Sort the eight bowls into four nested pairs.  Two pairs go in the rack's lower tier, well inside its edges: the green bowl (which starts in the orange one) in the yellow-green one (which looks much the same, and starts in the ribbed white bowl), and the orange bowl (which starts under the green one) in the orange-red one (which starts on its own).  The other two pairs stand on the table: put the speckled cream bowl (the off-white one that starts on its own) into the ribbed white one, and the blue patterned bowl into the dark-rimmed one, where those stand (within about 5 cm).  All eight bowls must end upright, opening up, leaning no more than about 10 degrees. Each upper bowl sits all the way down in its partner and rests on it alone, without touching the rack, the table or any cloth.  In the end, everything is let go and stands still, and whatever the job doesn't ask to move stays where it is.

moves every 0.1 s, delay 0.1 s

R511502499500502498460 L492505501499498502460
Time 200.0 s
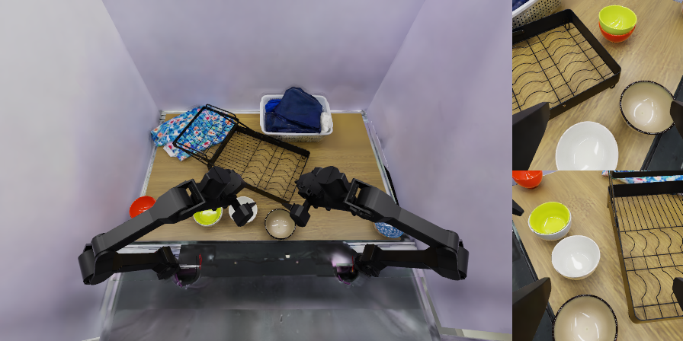C560 R529669327435566537551502586087 L493671329562566542556501417086

R522504499499504497460 L483510502497496505460
R540514498498507493460 L471526503495493508460
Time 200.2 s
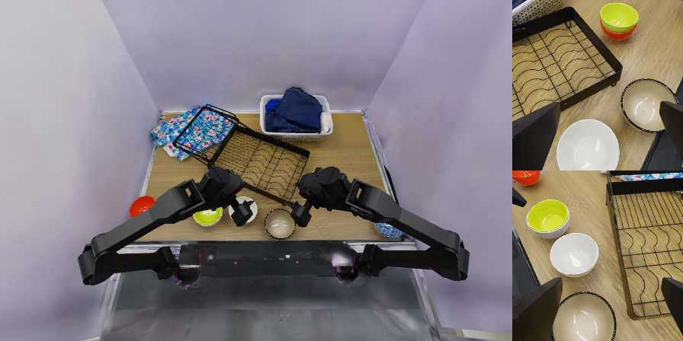C560 R531669327436567538552501585060 L491672330560568542557501418060

R552523496498510491475 L463539503495491509474
R560532496498512490500 L460550504494490510500
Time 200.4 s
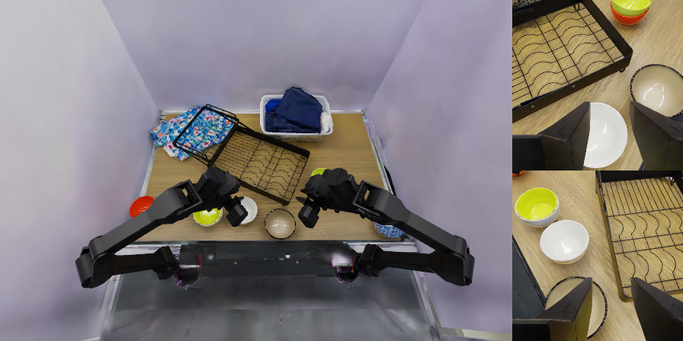C560 R543673327444572541558498581026 L482681330552574543562502422026

R560536496498513490500 L460552505493489510500
R560537496497514490500 L459553504492488511500
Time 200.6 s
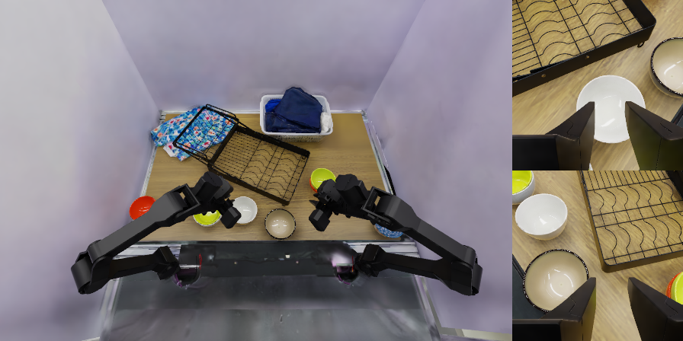C560 R555680326453576545565496576023 L474691331543579543567503426022

R559537496497516490500 L459553504492488511500
R560537496496519491500 L459549504492487510500
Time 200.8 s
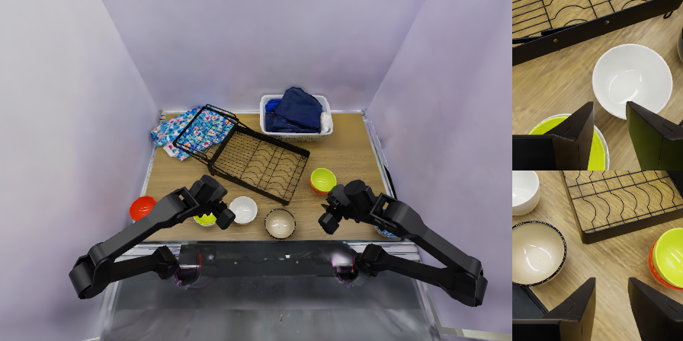C560 R564686325461579547571493570023 L468699331536584542572504430022

R560538496496520490500 L458546504492486509500
R561537496495524491500 L465531503494488507500
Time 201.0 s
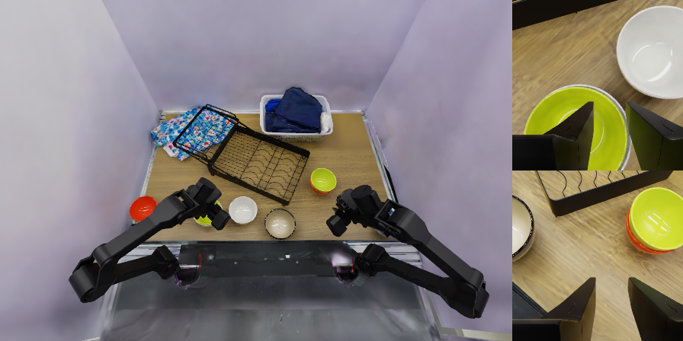C560 R579695324476583550581489558023 L457710332524589539579506439022

R561536496495527491500 L473519502495490506500
R561533496494530491500 L488507501497495503500
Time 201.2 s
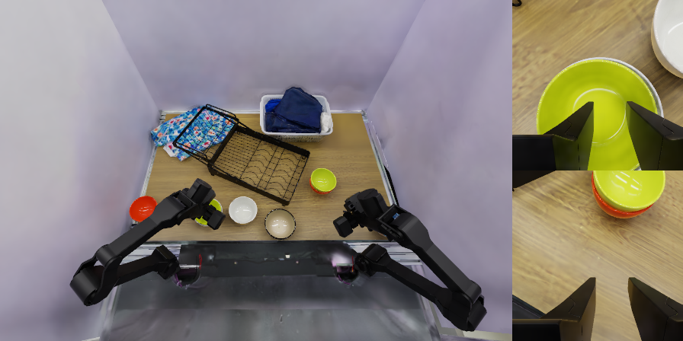C560 R591702324491586550589485542023 L452714332518591538583507444022

R560532496493533492500 L496503500
R557526495493534493500 L500500500
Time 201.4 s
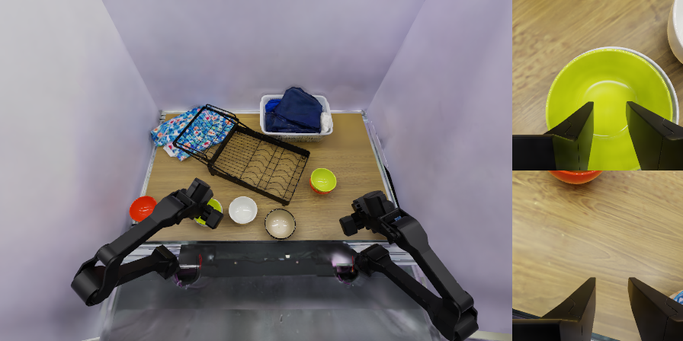C560 R603708323507588546596481522023 L450715332516592537584508446022

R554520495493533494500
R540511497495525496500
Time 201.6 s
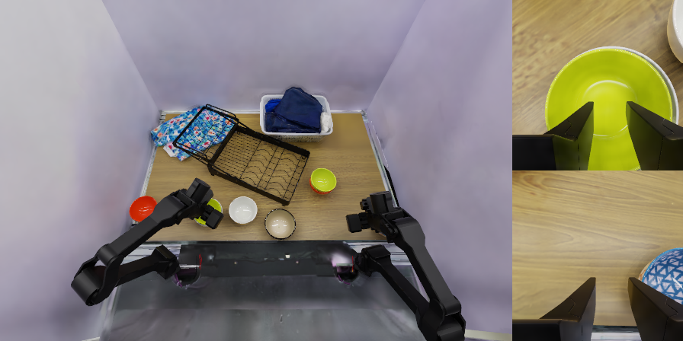C560 R613712322521589540597478500023 L450715332516592537584508446022

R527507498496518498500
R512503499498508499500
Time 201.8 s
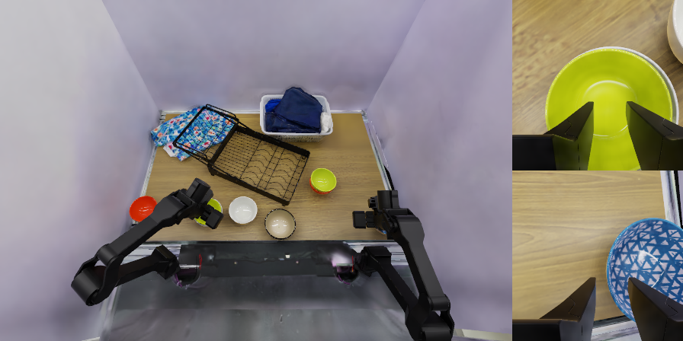C560 R618713322527590535596476488023 L450715332516592537584508446022

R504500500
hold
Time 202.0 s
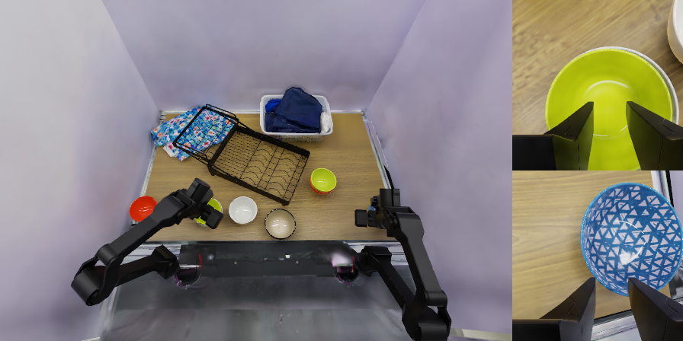C560 R620714321528591532596475486023 L450715332516592537584508446022

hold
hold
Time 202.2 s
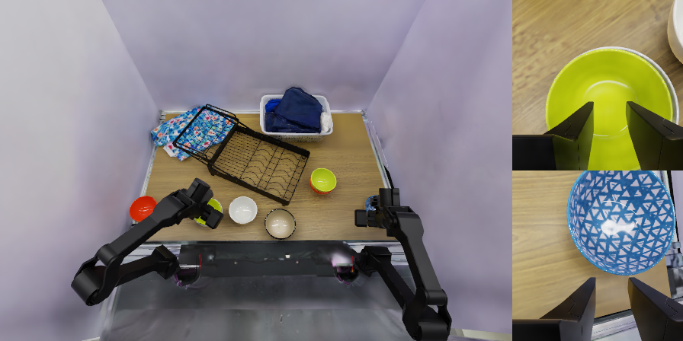C560 R620714321528591532596475486023 L450715332516592537584508446022

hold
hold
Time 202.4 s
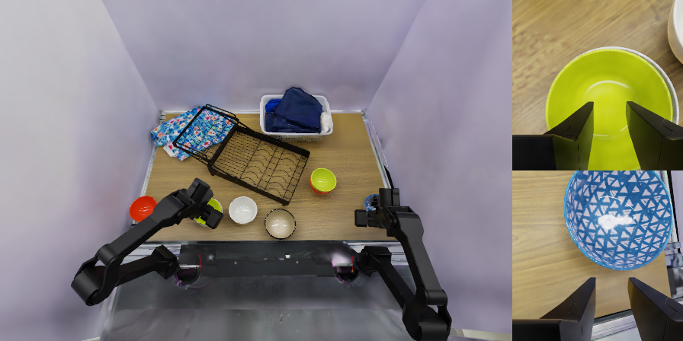C560 R620714321528591532596475486023 L450715332516592537584508446022

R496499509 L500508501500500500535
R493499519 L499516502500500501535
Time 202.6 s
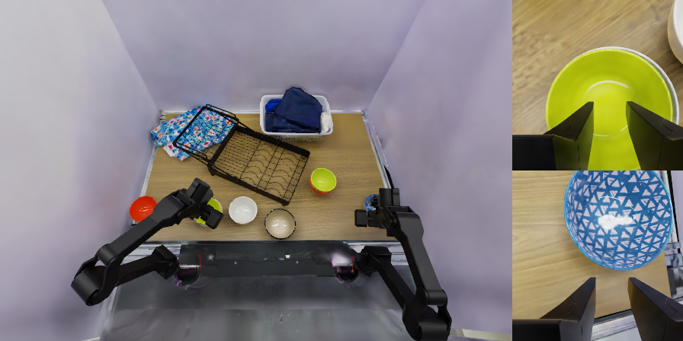C560 R619714322528590532596475487023 L450715332516592537584508446029

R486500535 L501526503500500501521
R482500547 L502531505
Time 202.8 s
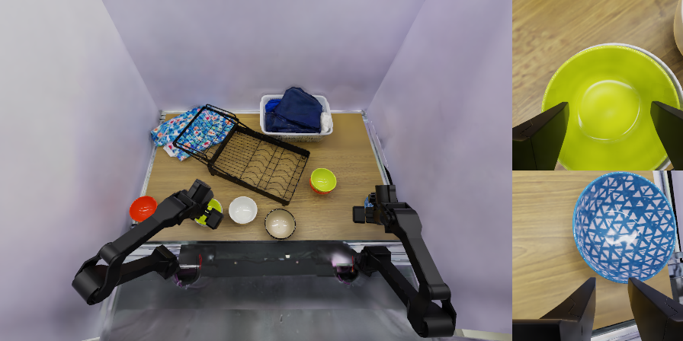C560 R617713328528590533596475487023 L450720332515592537584508446058

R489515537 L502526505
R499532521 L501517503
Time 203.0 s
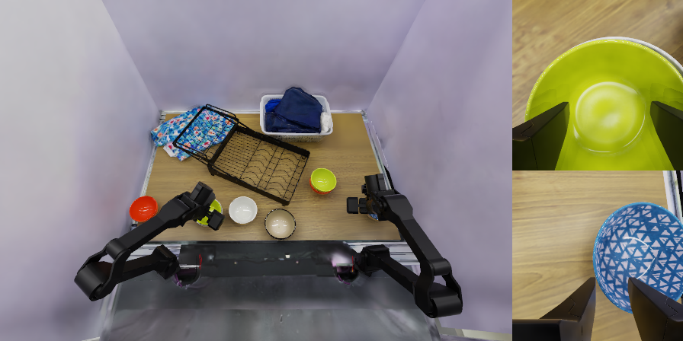C560 R614714336528590532596475486023 L451725333515592537584508446057

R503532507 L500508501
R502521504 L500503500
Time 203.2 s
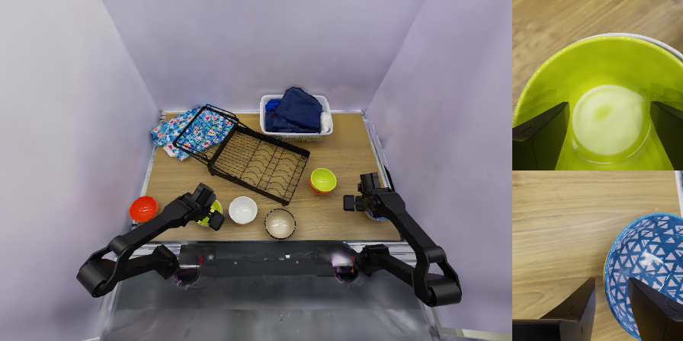C560 R614721339529590532596474486023 L451728334515592537584508446057

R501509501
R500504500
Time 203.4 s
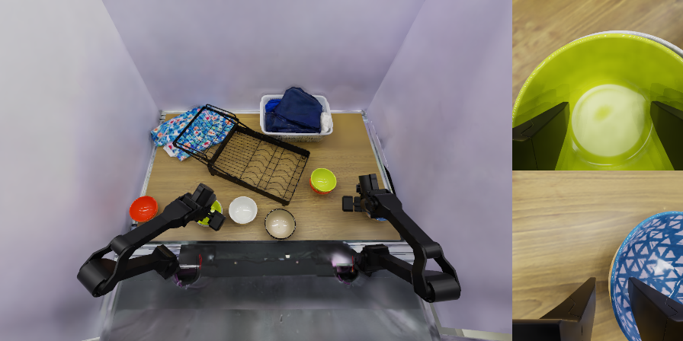C560 R615724339529590532596475486023 L451728334515592537584508446057

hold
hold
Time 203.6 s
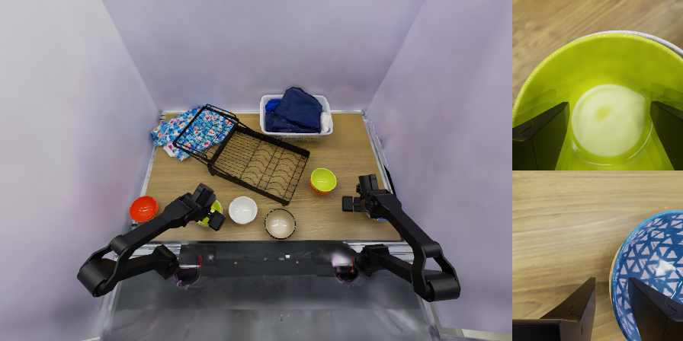C560 R615724339529590532596475486023 L451728334515592537584508446057

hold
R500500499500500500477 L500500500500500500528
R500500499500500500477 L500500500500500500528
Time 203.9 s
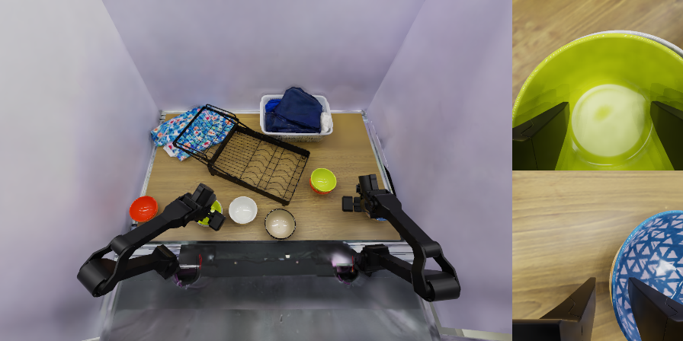C560 R615724339529590532596475486017 L451728334515592537584508446063

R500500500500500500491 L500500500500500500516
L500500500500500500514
